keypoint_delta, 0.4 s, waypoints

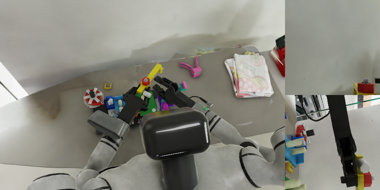R 51 681 409, -74 4 67, 7 -99 15, 35. L 4 691 397, 48 0 88, 88 0 -48, 22. Camera 870, 0 88 48, 100 0 0

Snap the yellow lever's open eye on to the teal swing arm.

R492500505501490503500507499 L500500500481500511520500490
